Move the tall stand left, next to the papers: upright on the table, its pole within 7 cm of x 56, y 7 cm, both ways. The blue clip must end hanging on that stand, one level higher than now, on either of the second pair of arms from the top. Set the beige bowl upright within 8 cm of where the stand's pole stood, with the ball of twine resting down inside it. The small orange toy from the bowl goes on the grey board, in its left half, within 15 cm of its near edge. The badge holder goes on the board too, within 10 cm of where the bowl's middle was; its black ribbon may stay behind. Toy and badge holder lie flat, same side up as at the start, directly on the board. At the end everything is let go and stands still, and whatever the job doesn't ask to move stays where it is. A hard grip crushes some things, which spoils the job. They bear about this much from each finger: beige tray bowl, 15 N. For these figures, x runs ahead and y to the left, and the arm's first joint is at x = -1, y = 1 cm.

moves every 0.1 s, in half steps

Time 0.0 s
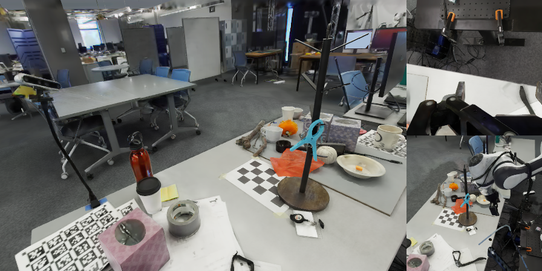C527 R576530290540591491432523431087e651446241

R495528521502498503500
R491554539505498507500
R486596569507496513493
R484626595509494516493
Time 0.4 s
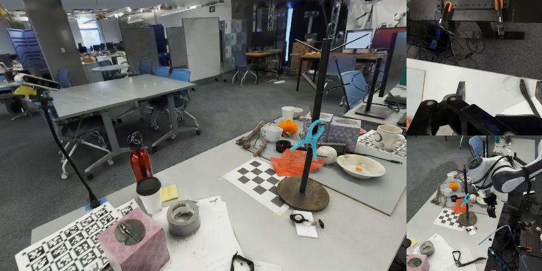C527 R573538295536593494431522431083e650447243

R485644609510492517490
R485650614510492517500
R483650613510492517492
R481648612511490519500
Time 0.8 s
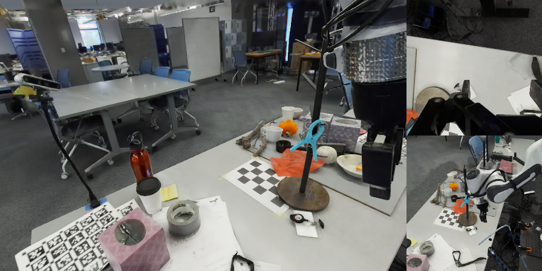C527 R570561311527596500431519431074e645449251

R480646613511490519492
R480646613511490519500
R477646612511490519484
R475646613511490519488
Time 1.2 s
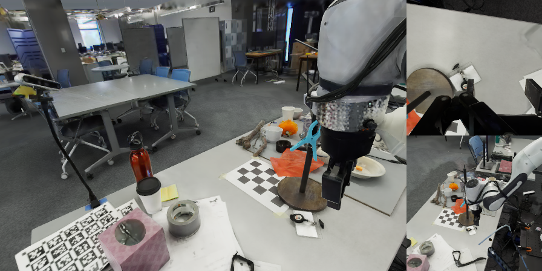C527 R567583327517598506431516429061e638454263

R474648615511490519490
R472648616511490519500
R470634610512490516500
R470622603510490515500
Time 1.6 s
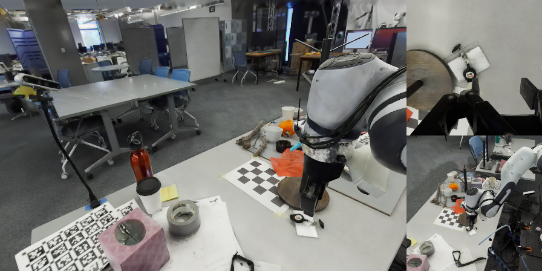C527 R565604341507599512432514428055e630464276

R474590580508492511500
R477562563506494508500
R483532544505494507500
R486510532505496504500
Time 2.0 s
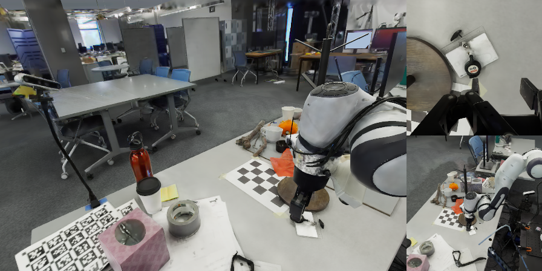C527 R563615348503599514432512427055e626471284

R492498523504496502500
R496496518
R497496517
R499498516
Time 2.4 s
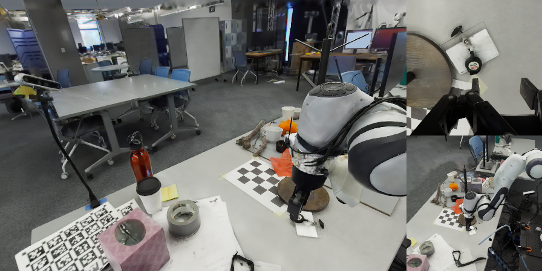C527 R562614349502599515433512427055e626472284

R499498513
R500500510
R499502506
R500504503
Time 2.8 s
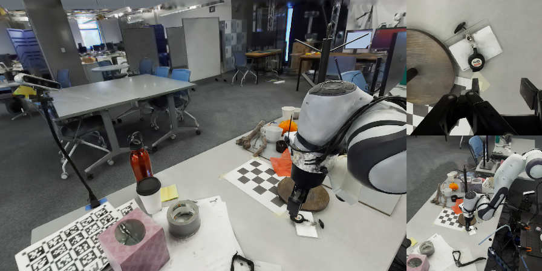C527 R562614351502599515433513426055e626472284

hold
hold
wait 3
R509518509
R516540516
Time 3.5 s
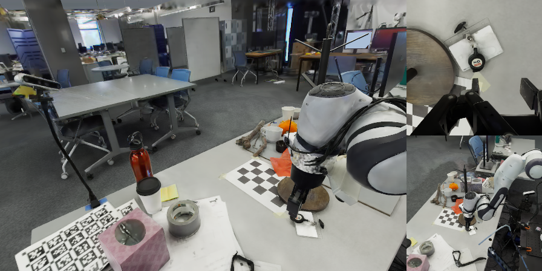C527 R562615351502599516434513426055e626473285

R526562526500498500500
R529576531
R525578531
R518572529
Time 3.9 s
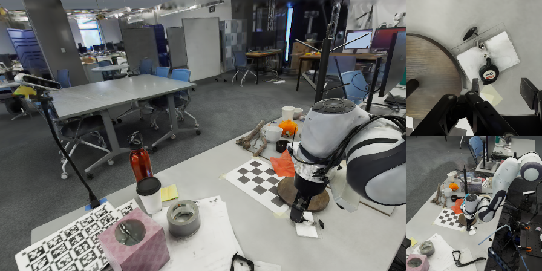C527 R567624354502599515434513426055e625478289

R508558521
R502546516
R497534512
R497526510
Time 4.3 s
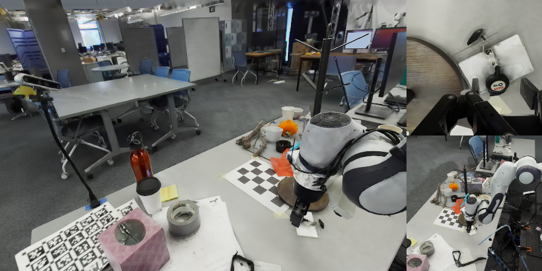C527 R568633357502599515434513426055e623484293

R497516507
R497508507
R498502504
hold
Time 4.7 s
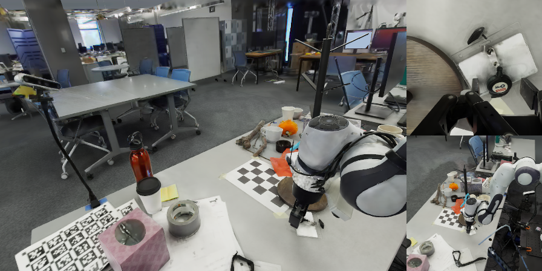C527 R568634358502599515434512426055e623485294

hold
hold
hold
R500500500500498500460
R500500500500498500460
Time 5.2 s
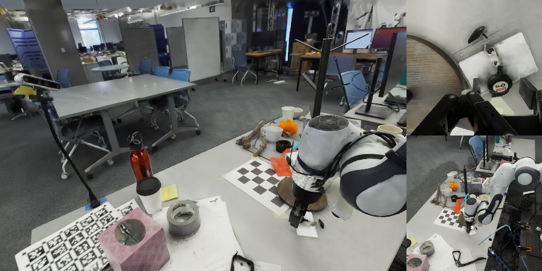C527 R568634358502599515435513425048e623485294

R500500500500500500460
R500500500500500500460
R500500500500500500467
R500500500500500500469
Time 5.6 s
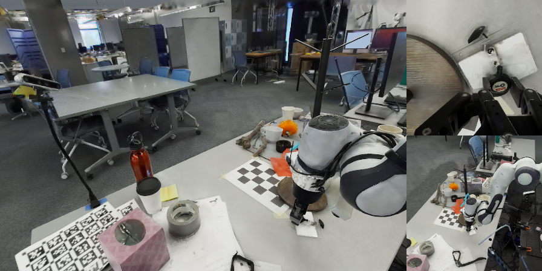C527 R568634358502599515435513425031e623485294

R500500500500500500469
R500500500500500500469
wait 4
R504480482
R509460464500502500490
R539452435500520500490
R568446410499536498490
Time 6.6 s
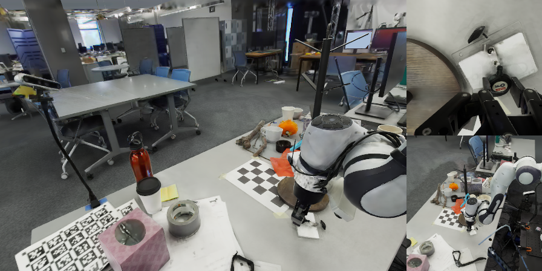C527 R569633355502599515433512427031e623483292

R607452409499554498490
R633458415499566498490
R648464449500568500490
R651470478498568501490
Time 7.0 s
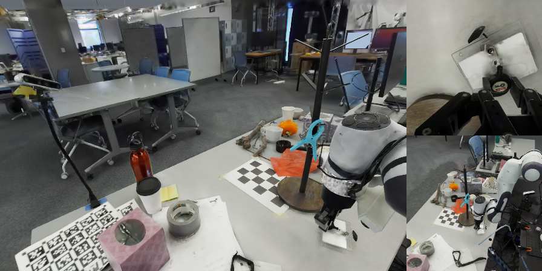C527 R587630348508599514416514448028e625475287

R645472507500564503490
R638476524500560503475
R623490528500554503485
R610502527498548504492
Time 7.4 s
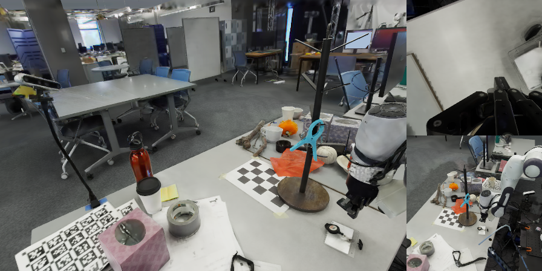C527 R608628354512598513405515472000e631472288

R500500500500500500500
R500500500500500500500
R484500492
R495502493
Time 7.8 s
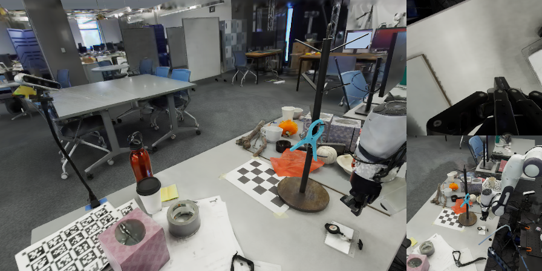C527 R609628355512598513405515473000e632472288

R502502496
R502502496
R501470494500508500514
R497440492501512502500
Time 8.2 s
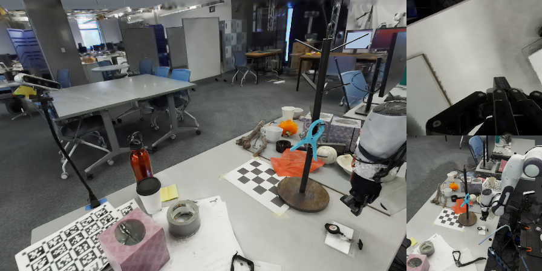C527 R609628356511598514405515473007e632471288

R492390489504520502507
R490348480504526502500
R492318464504530502500
R493304453504532502506
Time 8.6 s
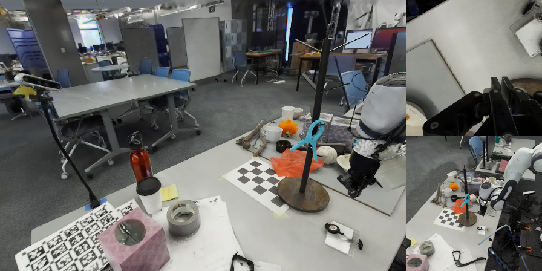C527 R606610359511598517403514483009e637463279

R496302446502532503511
R498308442502532503510
R499314444501532504510
R499318444501532504505
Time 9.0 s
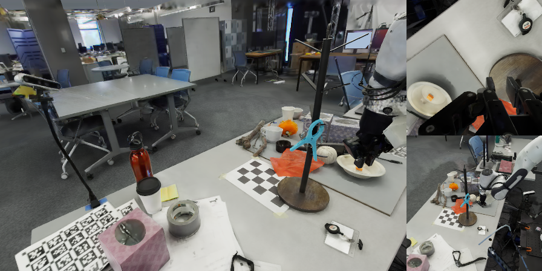C527 R604582357512597519401513496023e648451263

R496322446501532504510
R494322450502532503505
R489322454502532503511
R487324455502532503507
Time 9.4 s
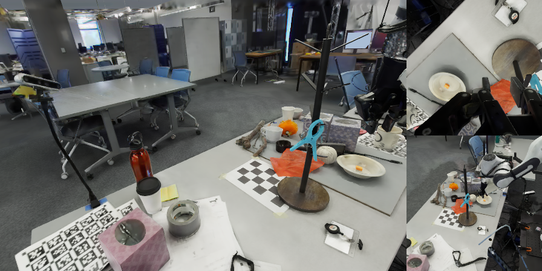C527 R603555353513597521401511510034e657447249

R487324458503532505519
R485326459502532506513
R483328466501532504511
R481328470501532504500
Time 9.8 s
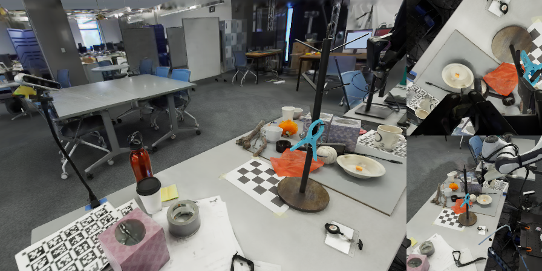C527 R601529351514596524403508524050e663445241

R469336490502532503500
R460342509502534503500
R445366547502536503500
R431388579501536504500
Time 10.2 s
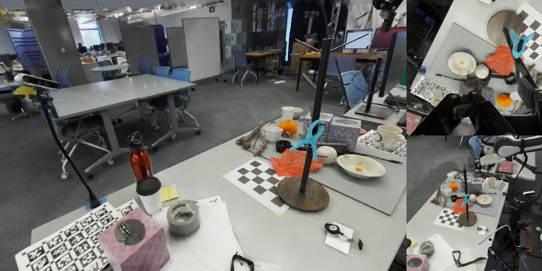C527 R596504354514595527408503538050e661446243

R418430615500534503500
R410460638497532502500
R416488637496528501500
R424500628496524501500
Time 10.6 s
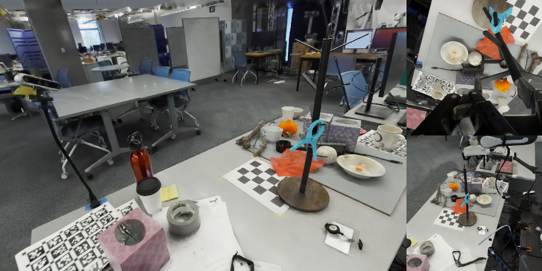C527 R586497372516594529413500549050e648450258

R441502594494520502500
R457498563494516502500
R472492530495510503500
R481488508493508505500
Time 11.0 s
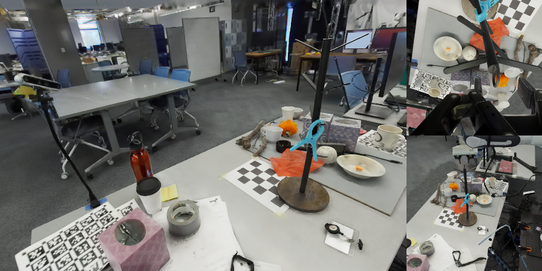C527 R580498384519594528416500554050e638457270

R491490494493506505500
R496492488493506505500
R498496487492506503500
R498500487492506503500
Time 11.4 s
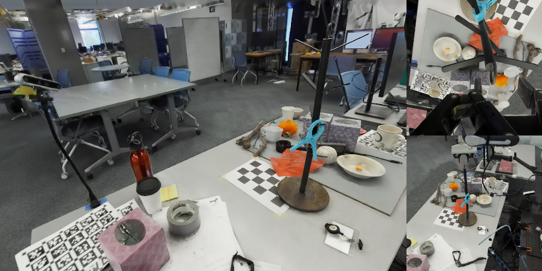C527 R579496384518594527416500555050e637458272

R497500490494504502500
R497502495
R498502497
hold
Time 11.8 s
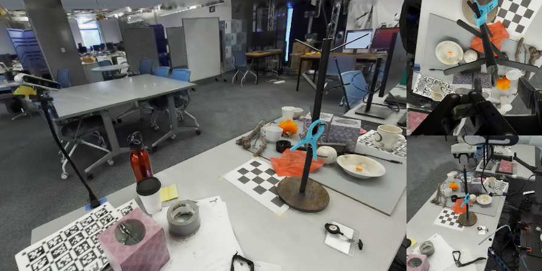C527 R579497383518595525417501556050e636459272

hold
hold
hold
hold
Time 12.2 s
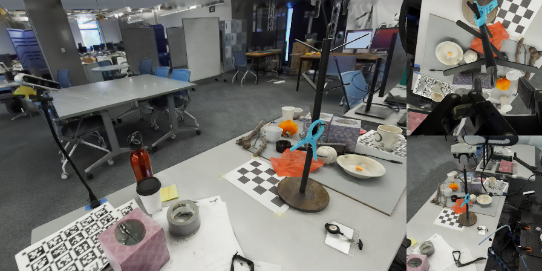C527 R579497383518595525417501556050e636459272

hold
hold
R508524504500498500486
R514548510500498500486
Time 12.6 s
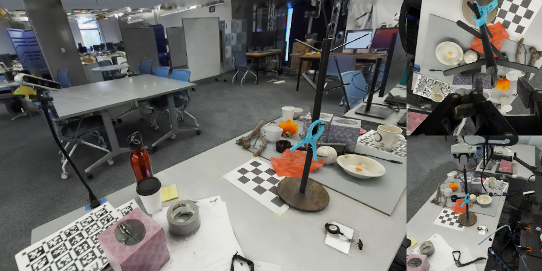C527 R579497383518595525417501556042e636459273

R518564514500496500488
R516570516
R515564514
R513554508
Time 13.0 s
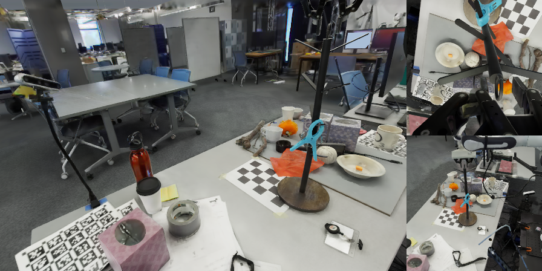C527 R581507386519595523417503556036e637459273

R511544505504496502500
R510536503504496502500
R509524499504496502500
R508512497
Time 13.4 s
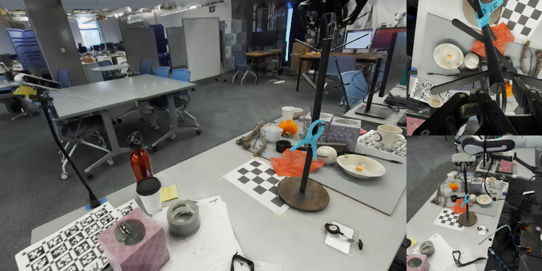C527 R582512387519595523417503555036e638459273

R507504495
R507500495505498504500
R507500495
R507500495
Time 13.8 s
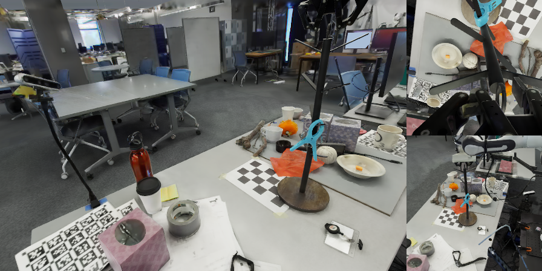C527 R582512388518595525417501555036e638458273

R508502494
R508506494
R505508497
R504508499
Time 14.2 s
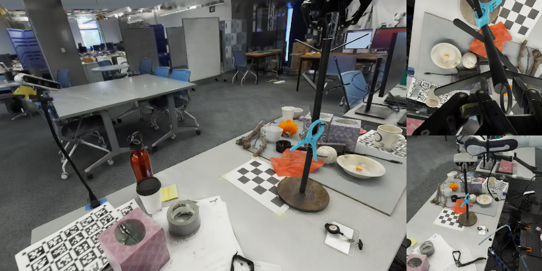C527 R583512387517595526416500555036e640456271

R501504502
hold
R497498502
R497498502
R497498502
R497498502
R497498502
R497498502
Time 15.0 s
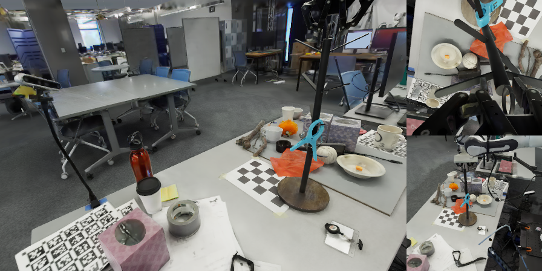C527 R583513386517595525416500555036e640456271

R497498502
R498498504
R500498503
hold
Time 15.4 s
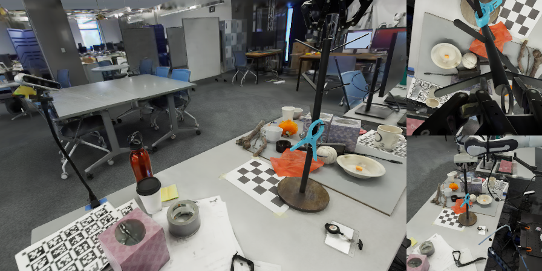C527 R583512386517595526416500555036e640456270

hold
hold
hold
R500502503499500498464
R500502503499500498464
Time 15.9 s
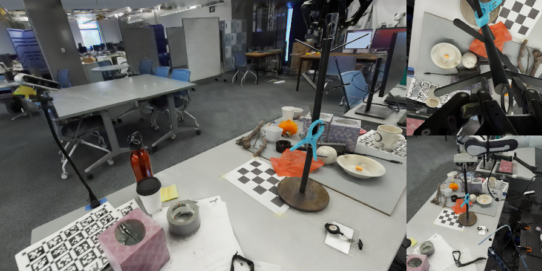C527 R583512387517595526416500555028e640456271

R500502503499500498467
R500502500499500498477
R502502499499500498480
R502502499499500498480
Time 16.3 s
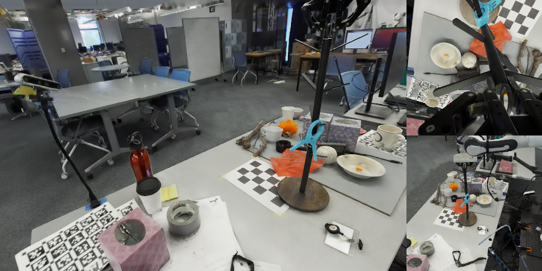C527 R583512387517595526416500555020e640457271

R502502499499500498480
hold
hold
hold
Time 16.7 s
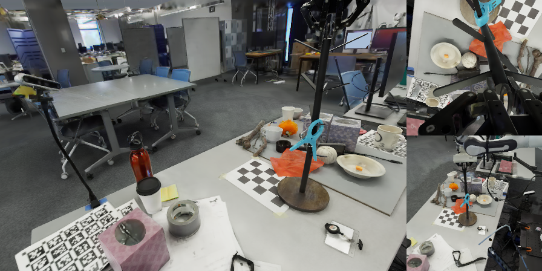C527 R582512387517595526416500555020e639457271

R503502498
R503480498
R503458498
R498440494500492500490
R491420491501484502490
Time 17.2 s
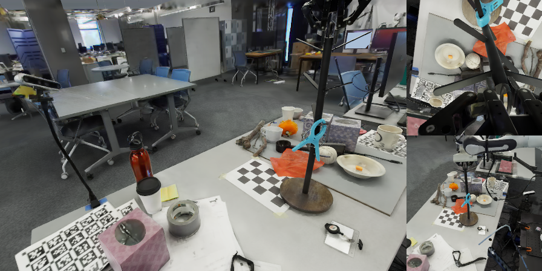C527 R583511386519595523416503555020e639457272

R481422484505472504490
R474428477505462507490
R467444464505454507490
R466454456506446508490
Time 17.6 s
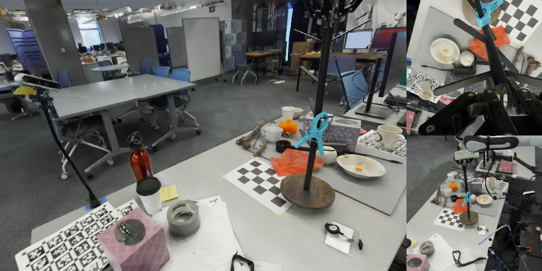C527 R580506384516595526409504541020e639456270

R462464446504440509490
R461468439505434511490
R463470431505430511490
R463470428507426513490
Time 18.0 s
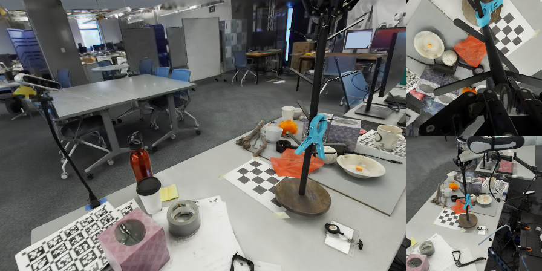C527 R573505377507596528401504512020e643453265

R464468425507426513490
R465468424507426513490
R465468424507426513490
R465468427508426511490
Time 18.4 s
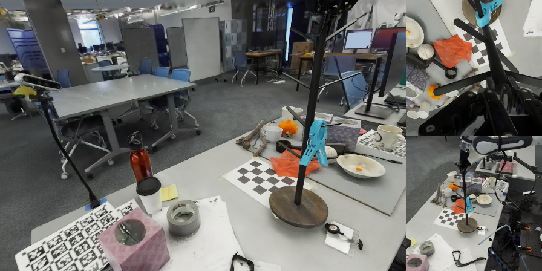C527 R567505368495596526403502476020e647450258

R463468428509426513490
R462468429509426513490
R461466432509428513490
R463466435509432513490
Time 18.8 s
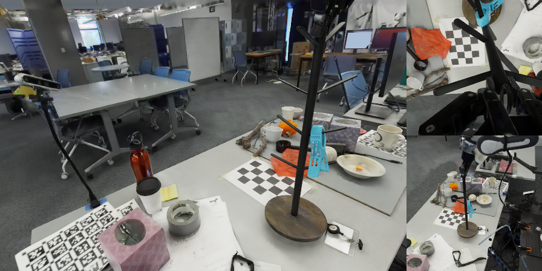C527 R561506359485596521417500444020e650448254

R465464441509438513490
R466464446510442515490
R470464451510448515490
R471464457509452516490
